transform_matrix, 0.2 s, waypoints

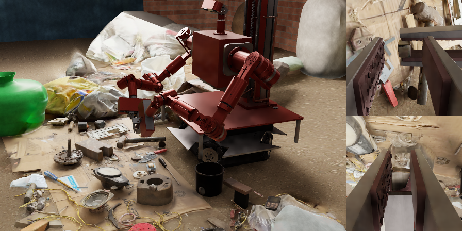R 434 -19 189, 12 71 -69, -99 0 -17, 13. L 434 7 200, 13 -71 -69, -12 -70 70, 26. Camera 866 1674 898, -33 -88 -34, -94 35 0
right matrix: 0.121 -0.985 0.123 0.434 -0.702 0.003 0.712 -0.019 -0.702 -0.172 -0.691 0.189; gripper: 0.013
left matrix: 0.984 -0.120 0.130 0.434 0.008 -0.702 -0.712 0.007 0.177 0.702 -0.690 0.200; gripper: 0.026

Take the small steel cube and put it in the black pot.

right matrix: 0.122 -0.985 0.123 0.434 -0.702 0.002 0.712 -0.019 -0.701 -0.173 -0.692 0.188; gripper: 0.000
left matrix: 0.984 -0.127 0.122 0.434 -0.001 -0.699 -0.715 0.006 0.176 0.704 -0.688 0.200
